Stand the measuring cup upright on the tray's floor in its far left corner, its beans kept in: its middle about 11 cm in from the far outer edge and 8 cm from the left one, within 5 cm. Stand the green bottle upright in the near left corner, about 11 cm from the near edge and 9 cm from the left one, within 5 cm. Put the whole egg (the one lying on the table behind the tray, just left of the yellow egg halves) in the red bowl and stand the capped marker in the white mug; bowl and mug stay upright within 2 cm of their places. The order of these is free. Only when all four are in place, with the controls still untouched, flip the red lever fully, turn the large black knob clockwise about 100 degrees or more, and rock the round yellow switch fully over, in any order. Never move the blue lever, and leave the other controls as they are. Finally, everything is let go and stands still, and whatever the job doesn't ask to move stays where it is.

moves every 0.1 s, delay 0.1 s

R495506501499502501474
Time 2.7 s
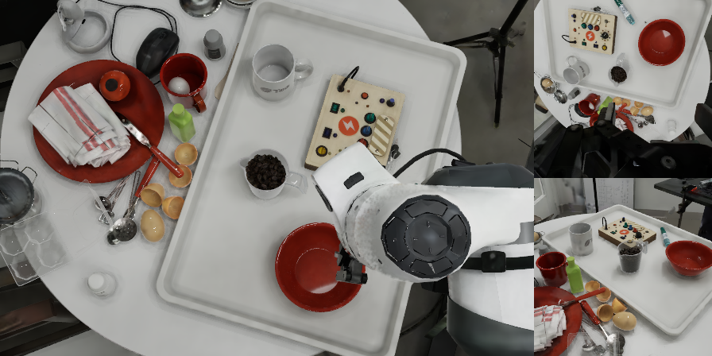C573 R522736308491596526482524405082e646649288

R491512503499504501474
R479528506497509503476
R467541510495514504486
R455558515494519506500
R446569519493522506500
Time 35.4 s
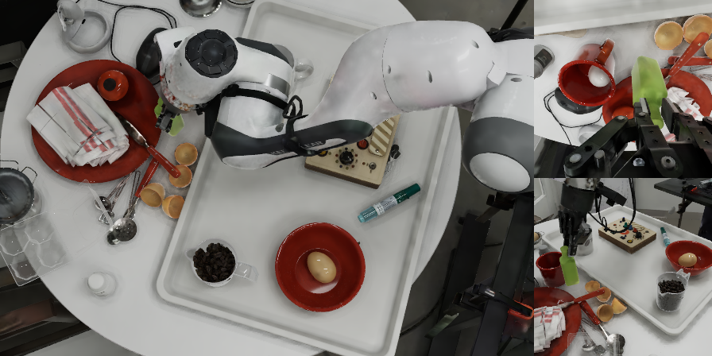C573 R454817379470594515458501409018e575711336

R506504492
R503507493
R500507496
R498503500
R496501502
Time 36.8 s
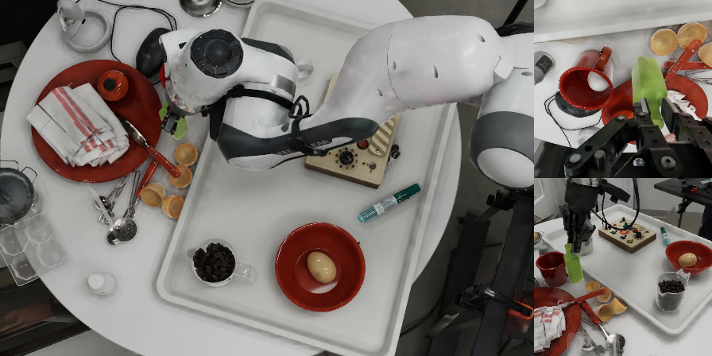C573 R456817377471595513457500409018e576708336

R498502501
R499502500
hold
hold
hold
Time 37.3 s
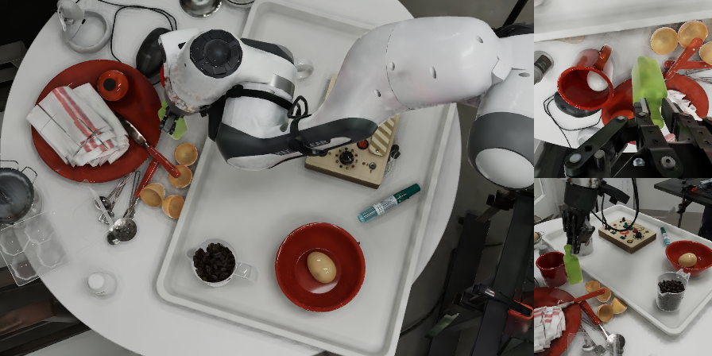C573 R455818378470595513457499410018e576708336

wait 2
R504495496501498499490
R508491492501497499490
R519480481501493499490
R531470471500490499490
R547457457500485499490
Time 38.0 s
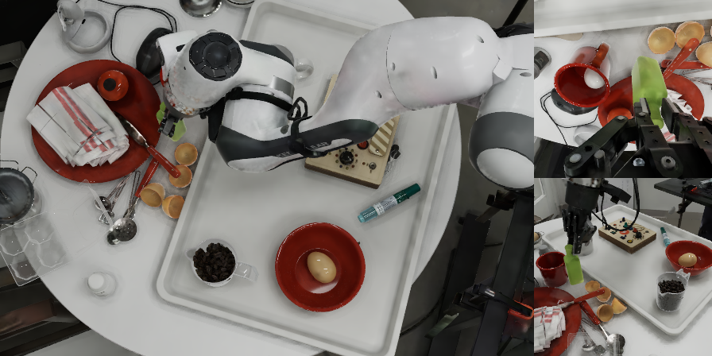C573 R455815374469594513462500407018e578704336

R562448448500482499490
R575446441500479498490
R584448437501478498490
R590459434501478497490
R593469432502478497490
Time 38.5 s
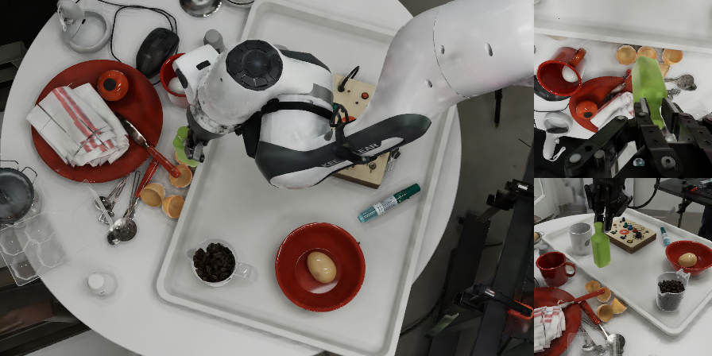C573 R467800357466594504484499401018e589685335

R595483431502479498490
R595492431501479498490
R595498432501480498490
R594500434502480499490
R592501436503481499490
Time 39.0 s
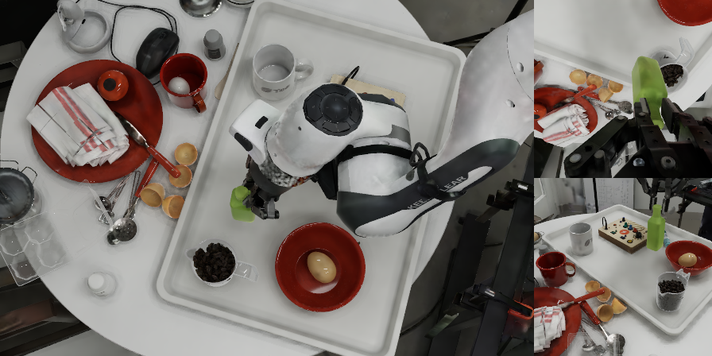C573 R492794329467594493514498401018e605667329

R592502439503481499490
R591503442504481499490
R590505445505481499490
R586512451506481499490
R582520456506481499490
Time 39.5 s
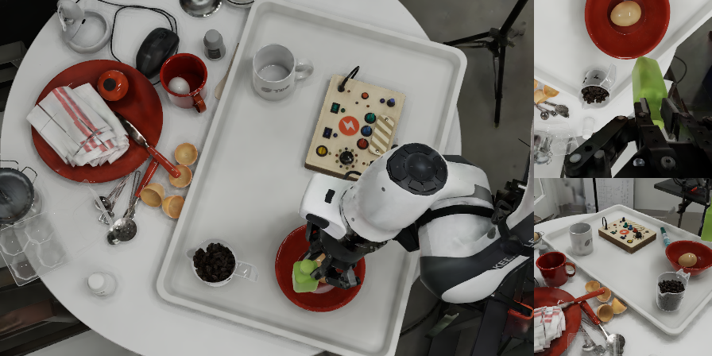C573 R517793300469593482541496409018e617658322

R570537468506482499490
R557550477505482499490
R538563490505484499490e446517488
R525574497504486500490e427531493
R516577502503489500490e421540497
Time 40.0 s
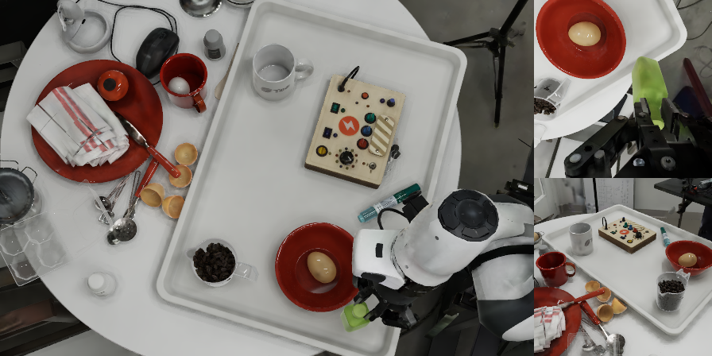C573 R535803286474594478560498420018e616657318

R512581505502491500490e417548502
R509576508502493499490e424549504
R507568509502496498490e435547505
R504550509
R501530508
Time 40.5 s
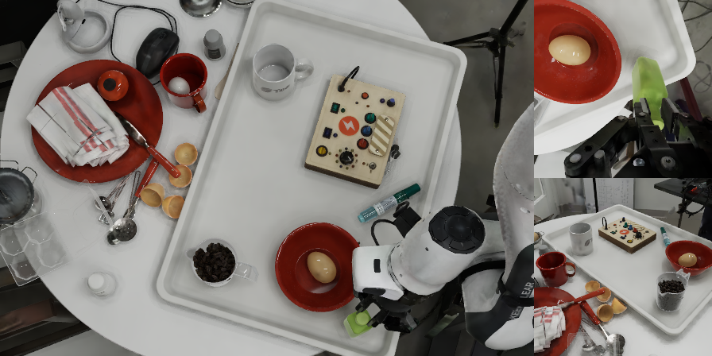C573 R538824286476594477567499426018e596668318

R499514509
R500505510
R502501509
R504500508
R505500508
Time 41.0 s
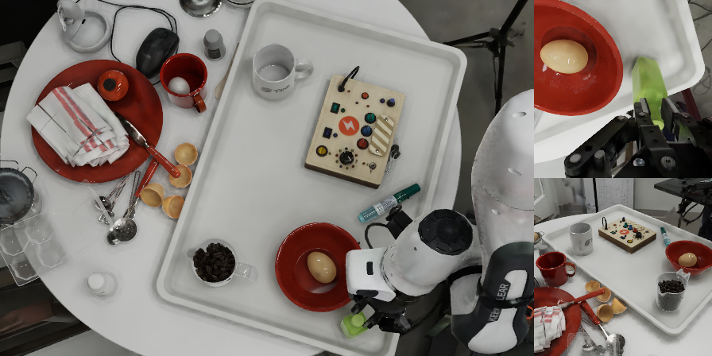C573 R537830286477594477568498427018e590674320

R505500506
R506500505
R506500504
R506500504
R505500503
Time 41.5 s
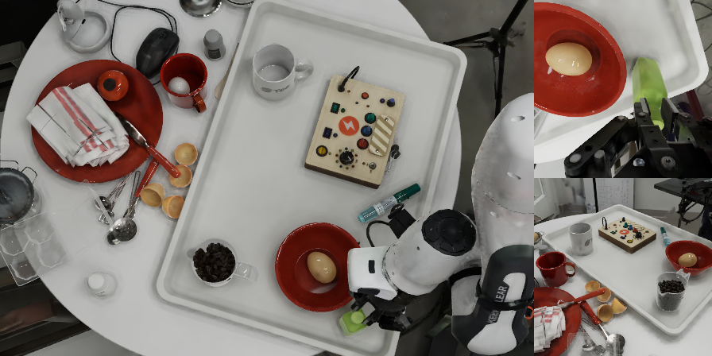C573 R537830287475594478567500426018e589674319

R505500502
R504500502
R503500501
R502500500
hold
